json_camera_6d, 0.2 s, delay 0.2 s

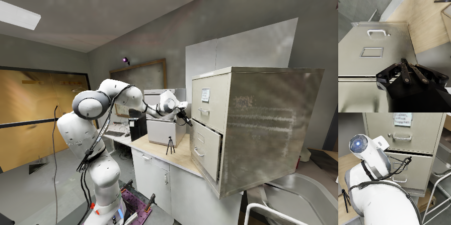R 177 101 824, 63 70 33, -25 -22 94, 0. Camera 686, -4 -97 -23
{"arm": {"position": [0.177, 0.101, 0.824], "rotation": [-0.736, 0.676, -0.035, -0.251, -0.224, 0.942], "gripper": 0.000}}

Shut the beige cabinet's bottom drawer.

{"arm": {"position": [0.216, 0.095, 0.834], "rotation": [-0.711, 0.701, -0.046, -0.272, -0.215, 0.938], "gripper": 0.000}}
